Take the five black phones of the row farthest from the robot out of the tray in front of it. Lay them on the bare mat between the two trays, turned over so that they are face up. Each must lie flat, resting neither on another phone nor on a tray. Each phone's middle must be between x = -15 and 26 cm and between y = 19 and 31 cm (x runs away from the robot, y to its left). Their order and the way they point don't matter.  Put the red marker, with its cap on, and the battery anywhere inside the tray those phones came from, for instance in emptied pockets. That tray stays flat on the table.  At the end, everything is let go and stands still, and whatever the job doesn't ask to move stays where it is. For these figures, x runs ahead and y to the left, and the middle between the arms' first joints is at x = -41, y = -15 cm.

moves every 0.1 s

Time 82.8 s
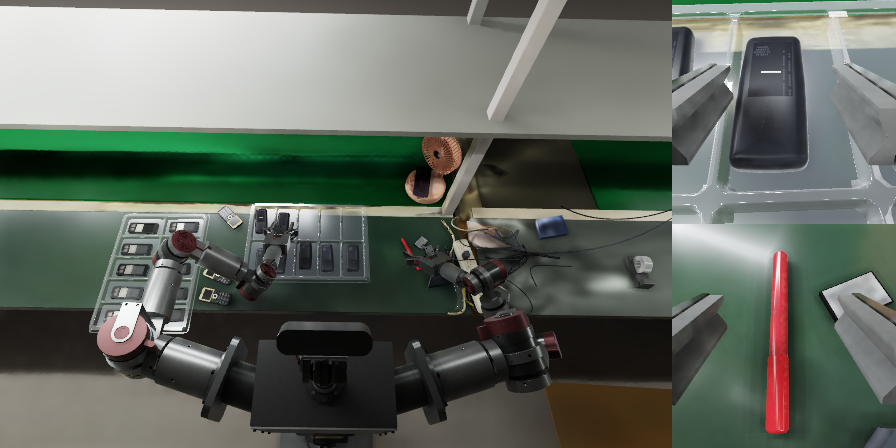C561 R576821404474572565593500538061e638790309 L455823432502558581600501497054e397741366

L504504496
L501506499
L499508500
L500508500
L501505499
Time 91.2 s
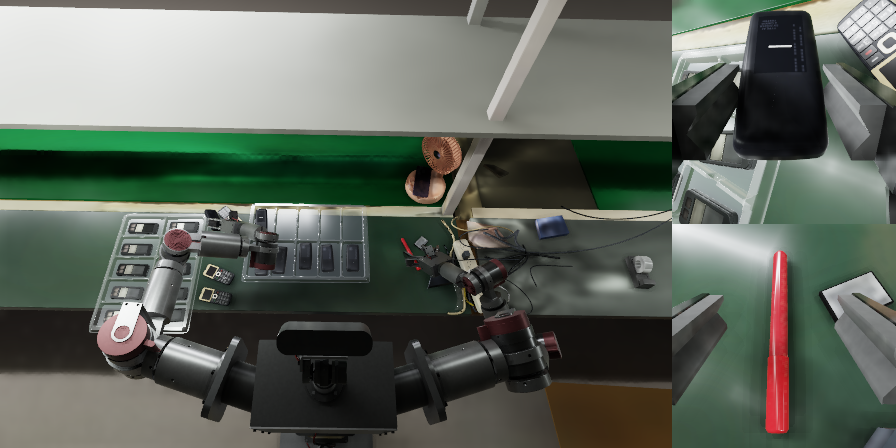C561 R576821404474572565593500538061e638790309 L394809426433557547571567520047e395739367

L500499501466530525500
L500498501466530524500
L500498501466529525500
L500498501466529525500
L501499501466530525500
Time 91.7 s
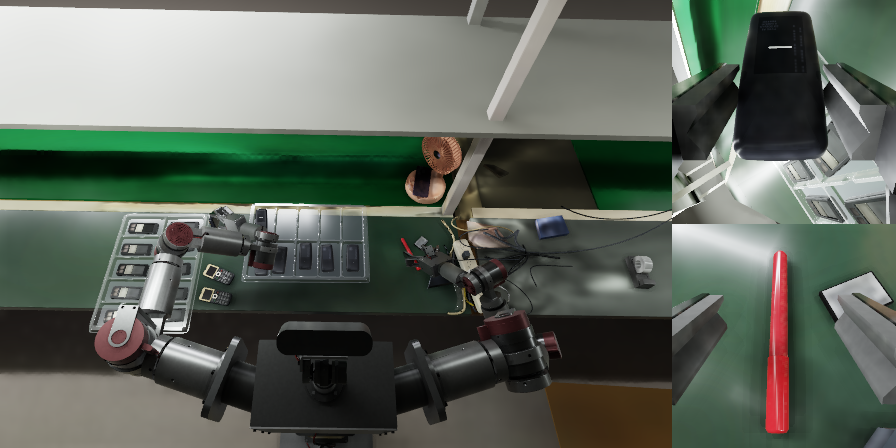C561 R576821404474572565593500538061e638790309 L393809426433557548520575437047e398732368

L501499501466530524500
L501499500465530524500
L501498501466530525500
L501498501466530525500
L501499501466530525500
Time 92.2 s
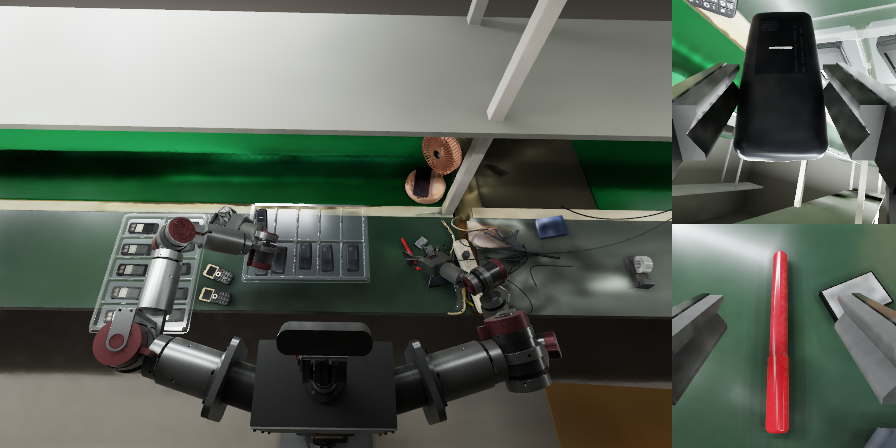C561 R576821404474572565593500538061e638790309 L394809426434558548448511415047e401726368

L501505501482516513500
L500511501497503502500
L500514500
L500515499
L500515499
